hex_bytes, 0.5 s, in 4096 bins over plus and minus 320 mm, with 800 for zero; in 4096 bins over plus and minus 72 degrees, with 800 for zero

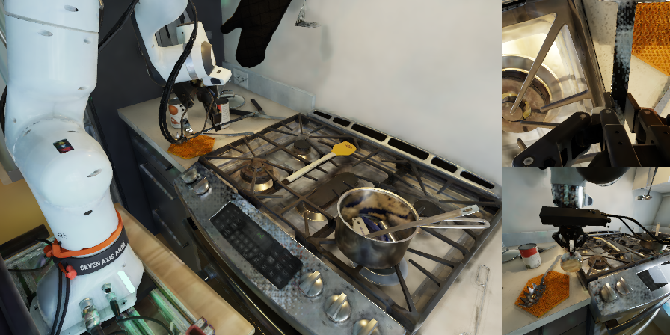R -132 513 968, 14 99 7, -43 -1 90, 16. Camera 629, -1 58 81, 100 2 0

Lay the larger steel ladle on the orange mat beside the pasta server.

7AB8EE9238008677E8FFF
